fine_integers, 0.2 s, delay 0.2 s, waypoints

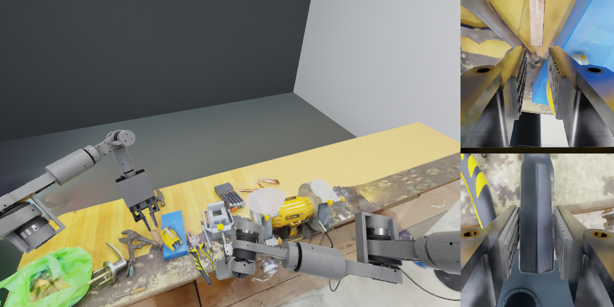R 375 1 35, 42 8 -90, 20 -98 1, 24. L 497 278 70, -34 -24 -91, 58 -82 0, 16. Base. Camera 56 -2 761, 77 0 -64, 0 -100 0
37463,106,3455,-30129,-3134,-6748,2371,49699,27780,7046,28138,8959,-6113,1591,0,0,0

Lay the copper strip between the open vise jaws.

37501,238,3486,-30114,-3201,-6706,1670,50254,27788,3257,28159,8857,-5901,1868,-8,-3,-5
